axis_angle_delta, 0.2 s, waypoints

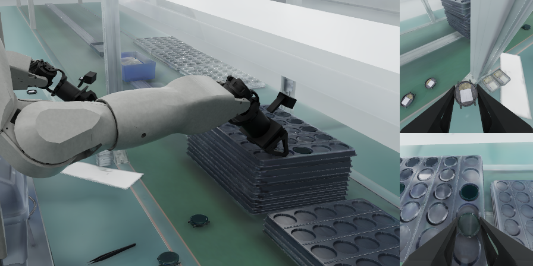R 715 -275 160, 67 10 -74, 7 -100 -7, 43. L 395 259 116, 70 -41 -59, -54 -84 -6, 42. Camera 106 -1238 635, 36 86 -36, 92 -39 0

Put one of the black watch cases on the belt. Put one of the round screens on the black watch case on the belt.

right position: 0.8 -0.6 1.7; rotation: 0.11 -0.95 -0.29 2.2; gripper: 3.7
left position: -3.3 -13.2 -1.2; rotation: 0.08 0.11 0.99 2.1; gripper: 3.7
